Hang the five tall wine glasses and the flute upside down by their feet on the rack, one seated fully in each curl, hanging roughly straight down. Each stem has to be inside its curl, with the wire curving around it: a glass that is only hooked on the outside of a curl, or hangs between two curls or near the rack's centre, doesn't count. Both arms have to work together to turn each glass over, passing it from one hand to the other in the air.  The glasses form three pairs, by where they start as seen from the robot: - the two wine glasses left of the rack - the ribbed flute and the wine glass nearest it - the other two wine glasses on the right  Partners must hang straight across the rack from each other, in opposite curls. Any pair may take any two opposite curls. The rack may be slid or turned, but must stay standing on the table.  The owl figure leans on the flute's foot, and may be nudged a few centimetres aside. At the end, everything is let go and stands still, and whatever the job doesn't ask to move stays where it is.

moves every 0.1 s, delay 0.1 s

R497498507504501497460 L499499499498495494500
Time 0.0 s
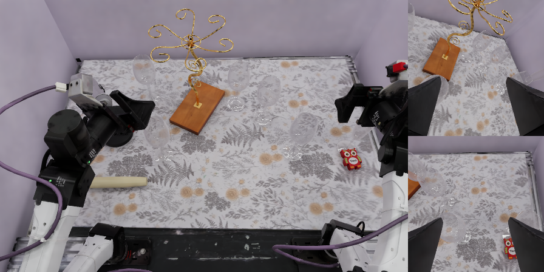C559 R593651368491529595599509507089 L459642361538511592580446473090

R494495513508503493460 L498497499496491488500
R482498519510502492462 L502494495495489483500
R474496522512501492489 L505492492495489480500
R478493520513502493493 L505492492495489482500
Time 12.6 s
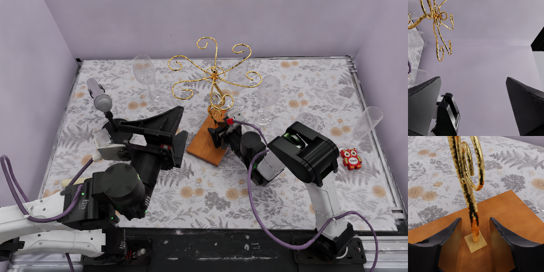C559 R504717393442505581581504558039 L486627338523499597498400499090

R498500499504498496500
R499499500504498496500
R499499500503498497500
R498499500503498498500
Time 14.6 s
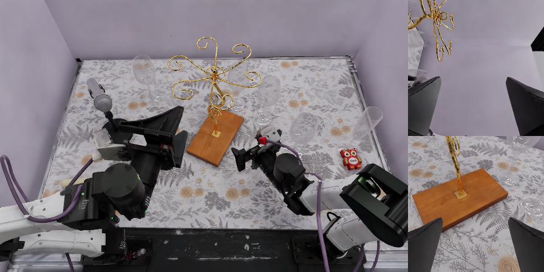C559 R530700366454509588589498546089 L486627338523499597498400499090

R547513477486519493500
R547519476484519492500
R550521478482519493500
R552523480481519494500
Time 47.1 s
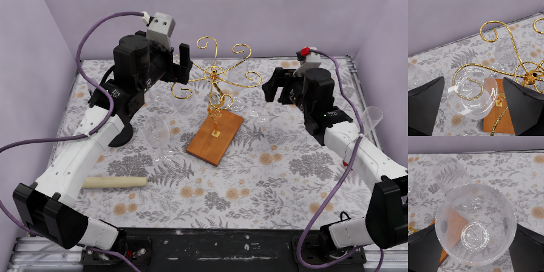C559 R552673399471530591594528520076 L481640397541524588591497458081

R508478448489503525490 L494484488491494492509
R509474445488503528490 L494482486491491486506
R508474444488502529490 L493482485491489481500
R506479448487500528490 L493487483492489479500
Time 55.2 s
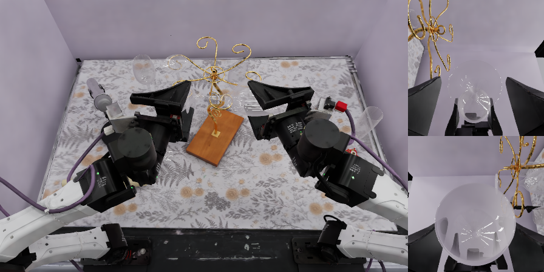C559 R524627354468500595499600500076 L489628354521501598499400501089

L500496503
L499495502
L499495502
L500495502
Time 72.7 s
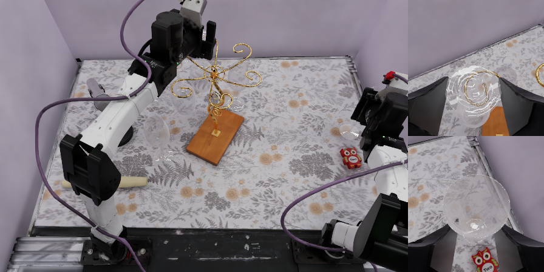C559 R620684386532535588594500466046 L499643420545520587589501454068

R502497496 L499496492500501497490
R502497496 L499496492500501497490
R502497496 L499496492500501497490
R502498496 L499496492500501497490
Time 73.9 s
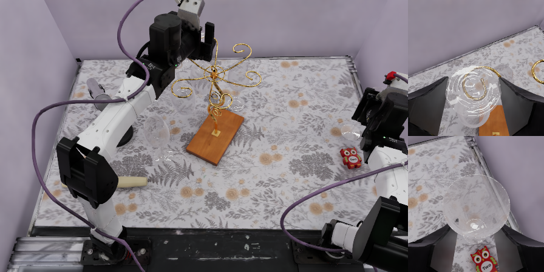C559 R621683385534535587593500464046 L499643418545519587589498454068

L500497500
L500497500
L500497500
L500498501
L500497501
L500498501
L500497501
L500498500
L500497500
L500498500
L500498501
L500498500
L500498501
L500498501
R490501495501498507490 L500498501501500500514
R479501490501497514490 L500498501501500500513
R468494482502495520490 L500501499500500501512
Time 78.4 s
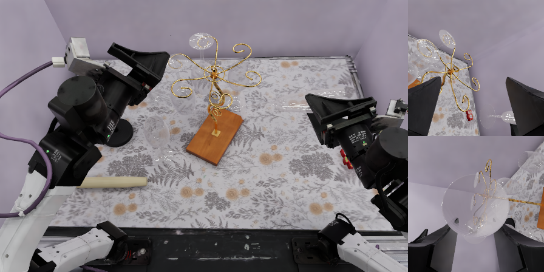C559 R554626348476503597526597503046 L473612362529499596555418483089

R469494513499503521490 L497535494488488487500
R470497512498503519490 L500538497488489489500
R462502511498499516490 L503537497489490489500
R460505510498497513490 L502534499490489488500
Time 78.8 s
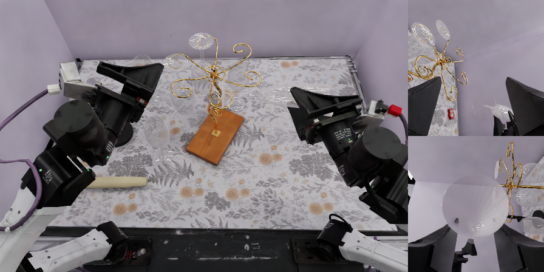C559 R543621348473498596504600504046 L472613353525497597538409488089

R457504508500494513490 L504533498491489488500
R456511505499492507490 L510532495491490485500
R458518504498492501490 L513532493492489482500
R469521502497494497490 L516532491493488480500
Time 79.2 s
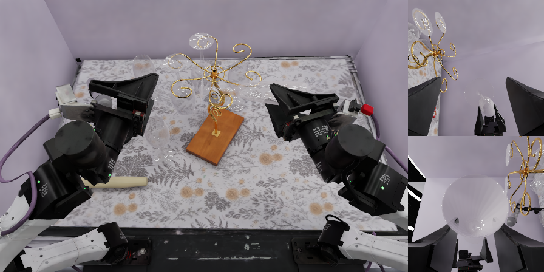C559 R533621349468495595495600504046 L473615348522497598523403492089

R479522501497495494490 L517531490493488478500
R488520501498497494490 L518529493494489483500
R491519502498498495490 L517527496495491488500
R492518502498498495490 L517526499497493494500
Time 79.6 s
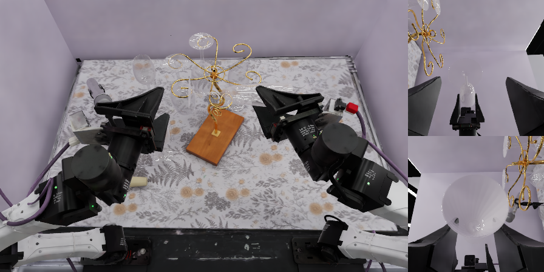C559 R528623350465497594496600502046 L478618341519496598496400497089

R492517502498499495490 L517527501497495499500
R493517502498499495490 L519529501497497504500
R492517502498498495490 L521530501497499508500
R493516501498498496490 L522533501497500511500
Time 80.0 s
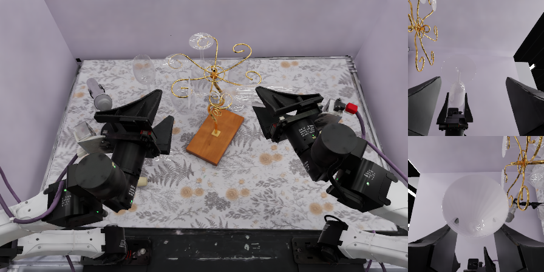C559 R528624350465497594497600502046 L478617340516495599487401497089

R494511501499499497490 L524535501497501514500
R496506501 L525536500497501515500
R498501500 L526537500498502515500
L525537501498501515500
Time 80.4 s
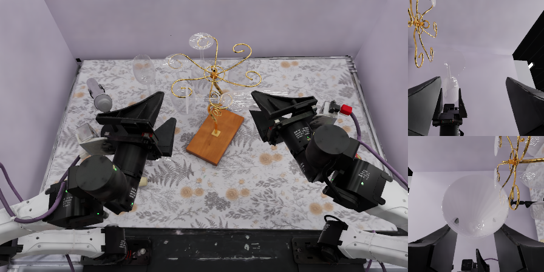C559 R526628351464500593499600500046 L480618339518495598486401497089

R500498499 L522536503498500515500
R500498499 L520532503498500514500
L519530503498499514500
L519531503498499514500
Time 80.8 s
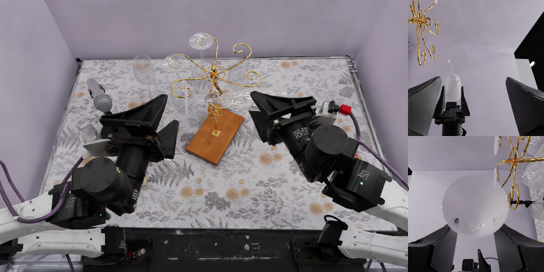C559 R526628350464500593500600500046 L481619339519495598487401498089

L518531503498499514500
L517529503498499513500
L510520502498499510500
L502510501499500506500
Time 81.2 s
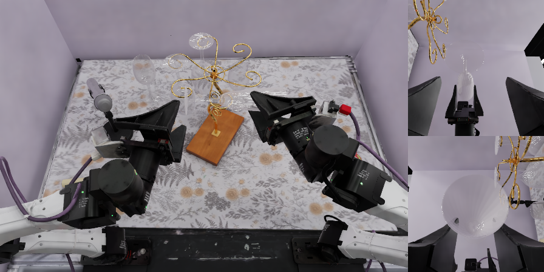C559 R526628350464500593500600500046 L486626340520499598497400499089

L497503500
L496499500
L497498500
L498498500
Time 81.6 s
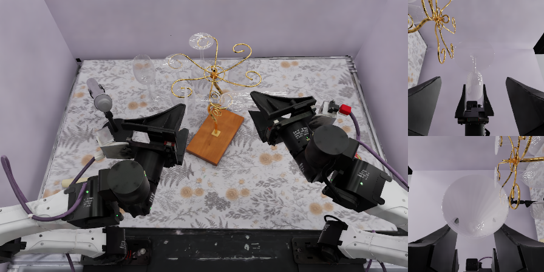C559 R526628350464500593500600500046 L487628340520500598501400500089

L498498500
L499498500
L499498500
hold
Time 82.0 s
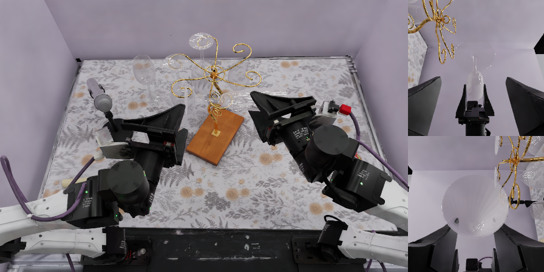C559 R526628350464500593500600500046 L486628340520500598501400500089

L501498499
hold
hold
hold
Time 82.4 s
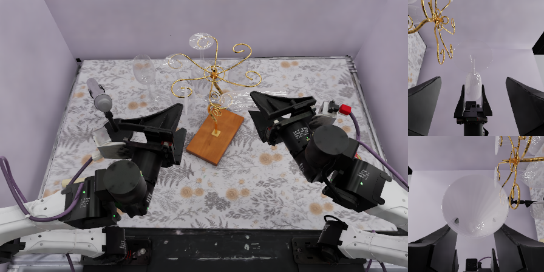C559 R526628350464500593500600500046 L486627339520500598500400500089

hold
L508497508501503499500
L516495516502506498500
L517495523502505498500
L517496524502505499500
L515496519502505499500
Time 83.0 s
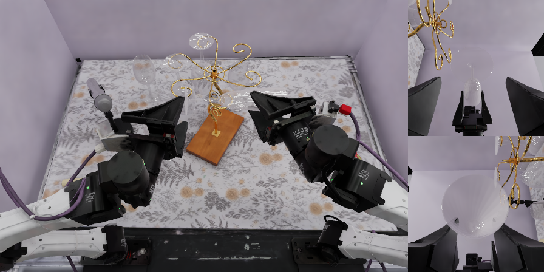C559 R526628350464500593500600500046 L487627345519499598499400500089

L511493512502504498500
L506492510502502498500
L502491508502501498500
L499491510502499498500
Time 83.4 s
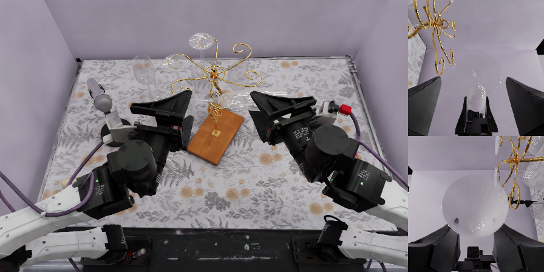C559 R526628350464500593500600500046 L490629350521501598501400500089

L497491510502498498500
L498490509502498498500
L498490509502497498500
L498490508502498498500
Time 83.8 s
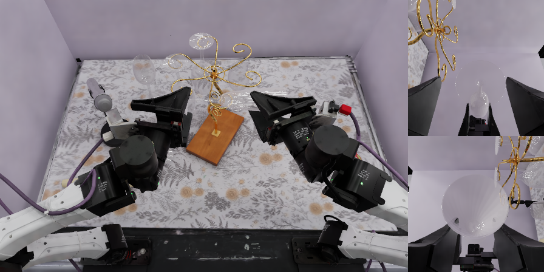C559 R526628350464500593500600500046 L489630352519501598502400501089

L498488506502498497500
L498487503502499497500
L499488502502500497500
L499488501502500497500
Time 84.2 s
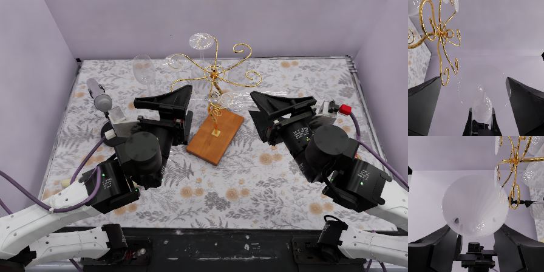C559 R526628350464500593500600500046 L489631354517502599503400502089

L499489501502500497500
L499490501502500497500
L499492501
L500496501
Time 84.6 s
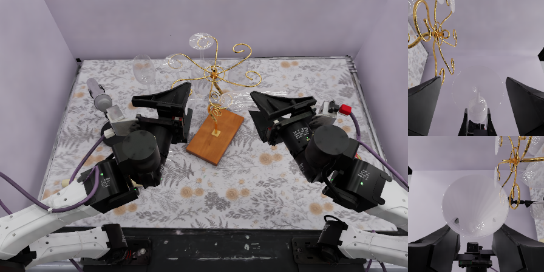C559 R526628350464500593500600500046 L489629354517501599501400501089

L501498500
hold
hold
hold
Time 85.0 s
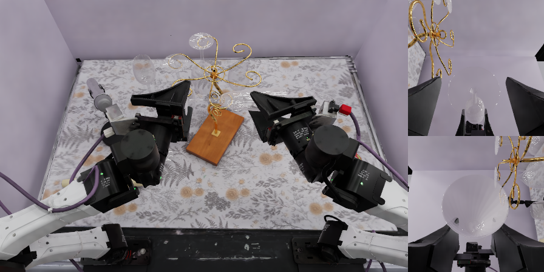C559 R526628350464500593500600500046 L489628354517500599500400500089

L500500499500500500460
L500500499500500500460
L500500499500500500470
L500501499500500500487
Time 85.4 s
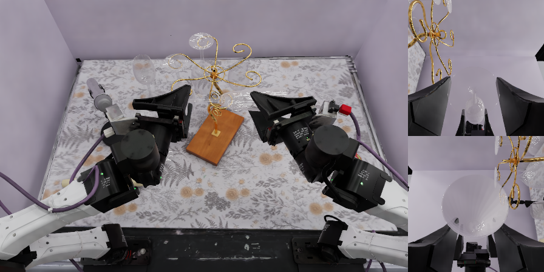C559 R526628350464500593500600500046 L489628354517500599501400500063

L500500500500500500487
L500500500500500500487
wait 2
R500500500500500500540
R500500500500500500540
R500500500500500500538
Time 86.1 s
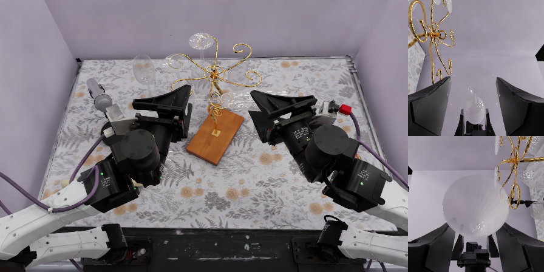C559 R526628350464500593500600500067 L489628354517500599501400500063

R500500500500500500508
hold
hold
hold
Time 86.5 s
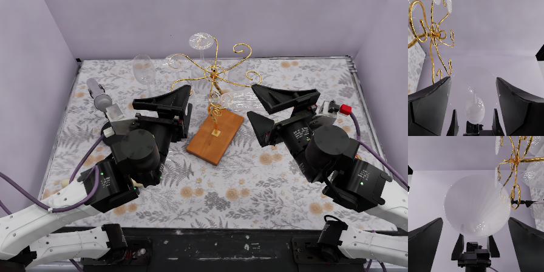C559 R526628350464499593500600501089 L489628354517500599501400500063

hold
R503503502499502499500
R505505504499503498500
R514508497498507496500
R522511489497510495500
R521513475498506494500
R517514466498501492500
R512517472498500491500
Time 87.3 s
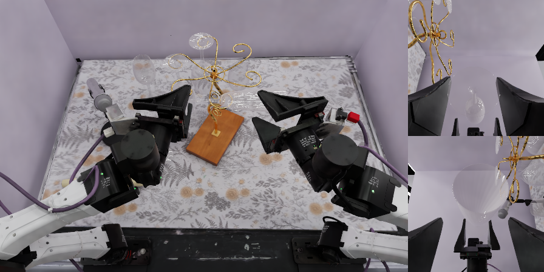C559 R529626342463498593498600501089 L489628354517500599501400500063

R512520483498497488500
R514521494500495486500
R523522508501492483500 L501500499500501501490
R530521516502488482500 L502501499
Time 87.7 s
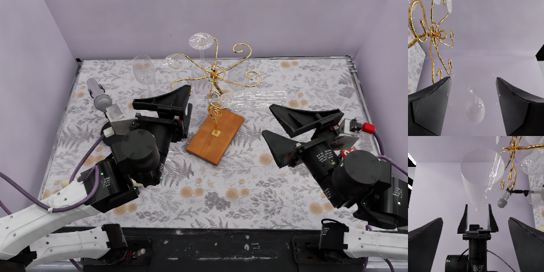C559 R536626337460499592501600502089 L489628354517500599501400500063

R522521515502487482500 L503501499500502501490
R513522510502480481500 L511501501501505505490
R503521504502472482500 L518501504501507508490
R507519506502473484500 L523501504501509510490
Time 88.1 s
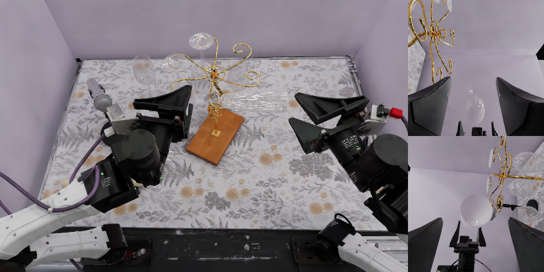C559 R549628345462499593511599505089 L490628354519500598502400500063

R510518510504473483500 L528498510502510513490
R508517512507470482500 L533498514502511516490
R505513510509472484500 L531498515502511516490
R506512512512474483500 L534498516503512517490
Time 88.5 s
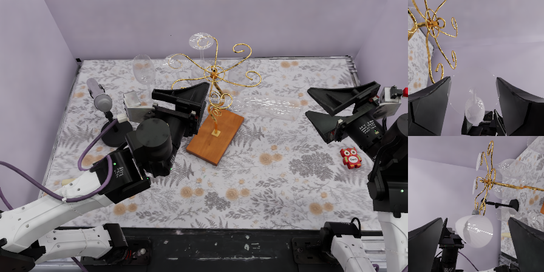C559 R559633354451505587525597508089 L501628359528503596515401498063

R509511514515477482500 L535500516502513519490
R510508513516481484500 L531501515502512517490
R515512520516486483500 L531503515503512519490
R515515523517488482500 L529505515503512520490
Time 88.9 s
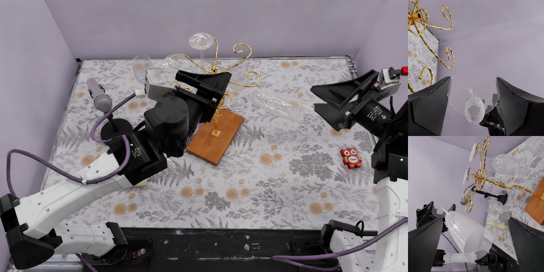C559 R563637361437505578533592521089 L511628364537506593528404495063

R513514522516490483500 L524503513503510519490
R512517526518492482500 L524503515504510520490
R510519529519493481500 L522505514505509521490
R508517527517494482500 L518504513506508519490
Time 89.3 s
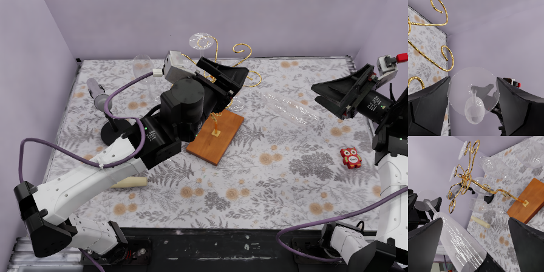C559 R566642368432506573542585532089 L518628369544509590541409489063

R505521530517494482500 L517505513506508519490
R502522531517494482500 L516505513507509519490
R500519530517494482500 L515501513507508517490
R497520532517494482500 L515501513507508517490
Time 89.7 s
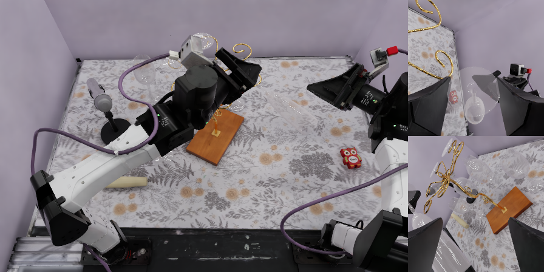C559 R568650377429508570551574543089 L525629373549512587554418481063

R495519534518494482500 L514503511508508518490
R493517535518494483500 L513503511508508517490
R491518537518493483500 L512504511508509518490
R490519538518493484500 L512504512509509518490
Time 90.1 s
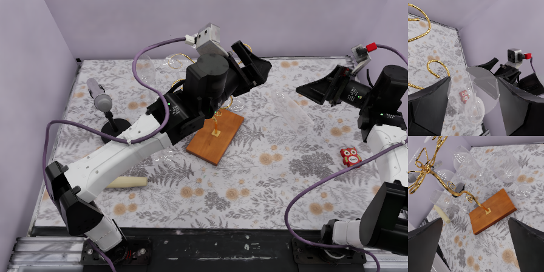C559 R564660386424511564556561556089 L531630377554514583564429471063

R490517536518493485500 L511503511509508517490
R487518535517492486500 L511504510509509517490
R485519535517491487500 L511505510510509517490
R485515532517491488500 L509503510509509515490
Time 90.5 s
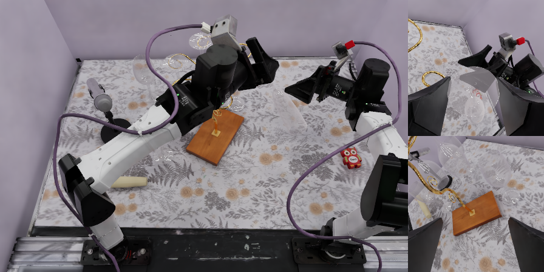C559 R560668395420513559557549566089 L535630380558515580569439461063

R483518532517489489500 L507504510510509516490
R482519531517488489500 L507504509511509516490
R482516529517488490500 L506503508511508515490
R478519527517486491500 L506504508511509515490
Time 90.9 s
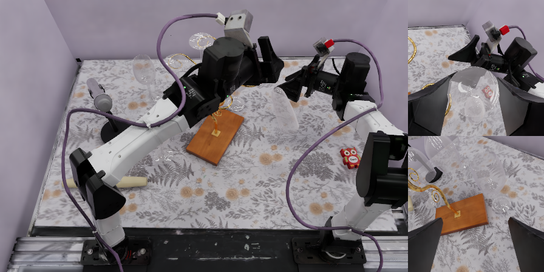C559 R555675404416515552553536576089 L539632382563517576573452451063

R477520524517485491500 L506504508512509515490
R478519523517486492500 L505503509511509514490
R479519522517487493500 L504503508512509514490
R481518519517489494500 L504502507512508513490
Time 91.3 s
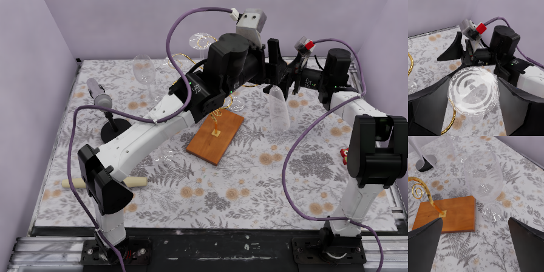C559 R547684412411516542545521587089 L542633384567518572573468440063

R483514518517490494500 L502502506511508512490
R486510515515491495500 L501501506510507510490
R489504515514494496500 L501501506510507509490
R493501514512495497500 L500501506510506509490
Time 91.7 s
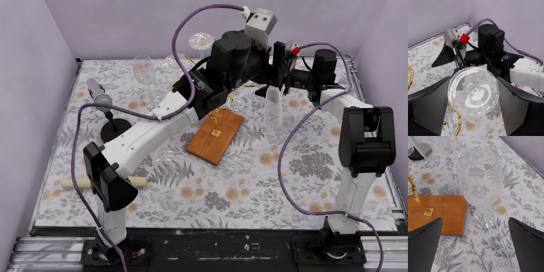C559 R543690417409516538540510591089 L543635385570518569571479433063

R494501513511497498500 L500501506509506508490
R495501513509498498500 L501500506509506508490
R496500510508498499500 L500498506507504506490
R498499508505499499500 L499499507508504506490
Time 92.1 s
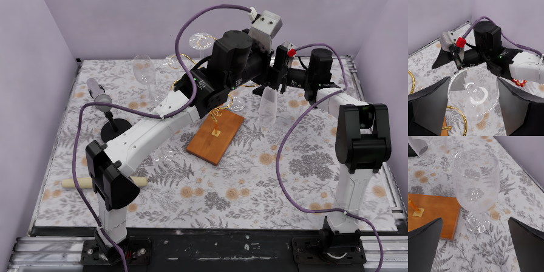C559 R541691419408515537538502593089 L544636387573519566568490428063

R499498507502499500500 L499502507508505507490
R500498506 L498502506507504506490
R500499505 L498503507505503504490
R500500504 L498502507503501502490
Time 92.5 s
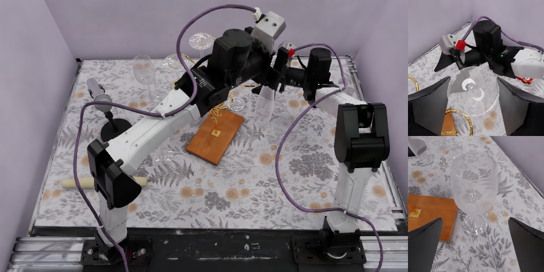C559 R540690420408514537537500593089 L545637387574520564566496425063

R500501503 L498501505
R500501502 L498501505
L498501505
L498501505
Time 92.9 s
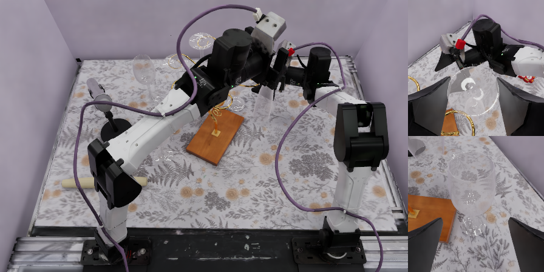C559 R540691421408514537537500593089 L544637388574520564566497425063

L498501505
L499501504
L500501503
L501501501
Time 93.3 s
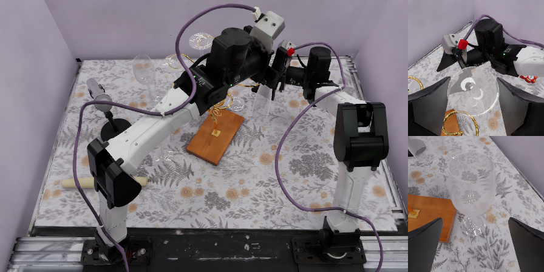C559 R540690421408514537537500593089 L544637389574519564566498425063

L501502500
L501503500
L501502500
hold
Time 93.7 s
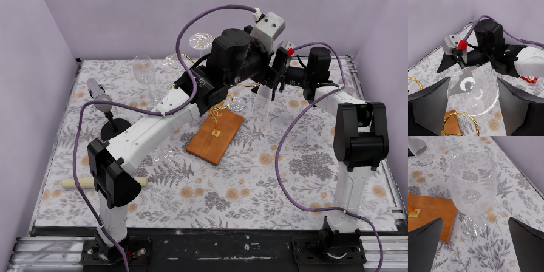C559 R540691421408514536537500593089 L544637389574519564566498425063

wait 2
L495496504500498499490
L490494507501497498490
L484495511500496498490
L480497512500495499490
L478494511500495499490
